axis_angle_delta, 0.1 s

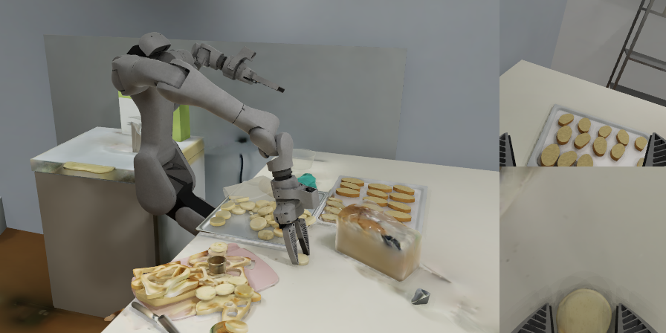R 625 -305 18, 26 -7 -96, -24 -97 1, 56. L 352 328 369, 94 0 -34, 11 -95 30, 119. Camera 972 -1659 803, -33 88 -34, 94 35 0

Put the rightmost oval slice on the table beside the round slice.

right position: 0.1 0.2 1.2; rotation: 0.99 0.02 0.12 0.2; gripper: 5.8
